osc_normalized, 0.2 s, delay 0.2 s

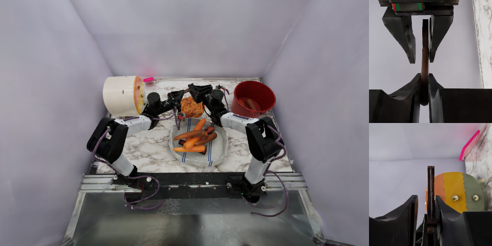R 463 18 241, 85 53 -2, -2 -1 -100, 25. L 425 62 235, 55 -84 -3, -3 1 -100, 10. Camera -110 16 853, 49 3 -87, 7 -100 0

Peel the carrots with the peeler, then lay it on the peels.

[0.000, 0.000, 0.000, 0.000, 0.000, 0.000, 0.16, -0.003, -0.003, -0.001, -0.008, -0.011, -0.002, 1.00]
